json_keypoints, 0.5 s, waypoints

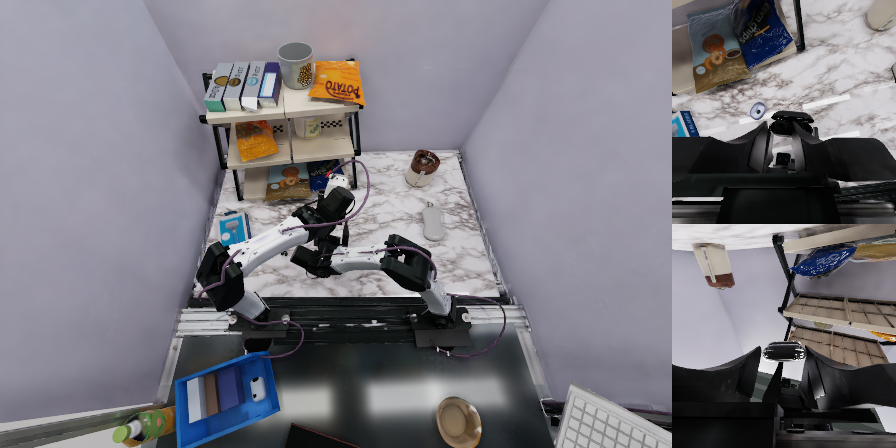R 304 46 161, 95 -25 -21, 25 97 0, 69. L 322 57 197, 80 -10 -59, -18 -98 -7, 35. Camera -166 47 964, 49 0 -87, -1 -100 0
{"right": {"points": [190.7, 75.4, 185.9, 293.1, 2.6, 161.4, 315.6, 88.4, 161.1]}, "left": {"points": [226.4, 69.3, 268.5, 317.4, 30.1, 195.5, 327.2, 83.7, 199.4]}}

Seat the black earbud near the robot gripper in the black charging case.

{"right": {"points": [190.6, 75.4, 186.3, 298.1, 22.2, 162.8, 310.3, 68.1, 162.4]}, "left": {"points": [221.7, 70.6, 305.6, 312.7, 32.6, 232.7, 322.2, 81.8, 236.2]}}
